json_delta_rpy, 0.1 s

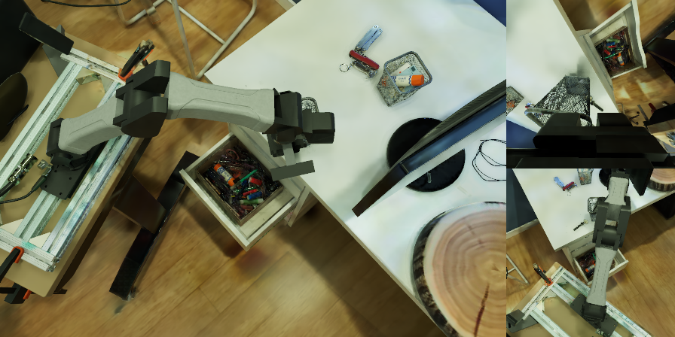R 387 293 121, -11 32 -94, -80 -60 -11, 3. Camera 508 -100 1031, -12 26 -96, 90 43 0

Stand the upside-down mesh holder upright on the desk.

{"arm": {"position": {"x": 1.8, "y": 0.9, "z": -5.1}, "rotation": {"roll": 0.2, "pitch": -0.3, "yaw": -0.5}, "grip": 0.00}}
